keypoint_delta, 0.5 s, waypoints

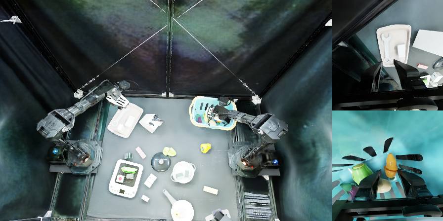R 343 1223 481, 28 95 17, 87 -18 -45, 47. L -270 1121 518, 0 100 0, 87 0 -50, 32. Camera 1248, 1 91 41, 100 -1 0

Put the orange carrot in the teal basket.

R500408498497501505505499501 L500500500496501502504500498
